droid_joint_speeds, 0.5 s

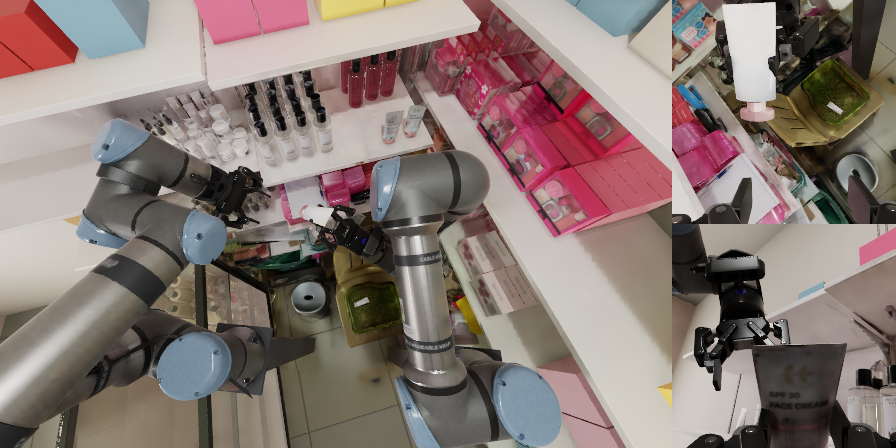R joints 103 -23 110 -317 -43 33, 371 114 47, 26 80 54, 91 -39 13, 43. L joints 77 -112 134 -125 -113 96, 355 250 95, 12 -43 -89, -91 31 -27, 68. Camera 76 2 650, 41 9 -91, 9 -99 -6

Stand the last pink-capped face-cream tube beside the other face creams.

[0.03, -0.67, 0.59, 1.27, -0.65, -0.60, 0.96, 0.68, 0.17, 0.04, 0.04, 0.13, 0.90, 0.41]
